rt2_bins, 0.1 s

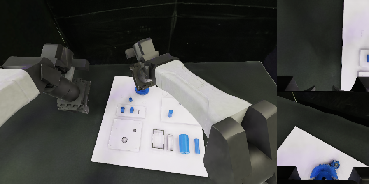R 544 -49 40, 56 21 -80, 32 -95 -2, 30. L 425 179 86, 31 -5 -95, -17 -99 0, 35. Camera 182 -21 533, 57 -1 -82, -7 -100 -4

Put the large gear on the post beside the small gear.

0 128 128 128 128 128 128 255 128 128 128 128 128 128 135
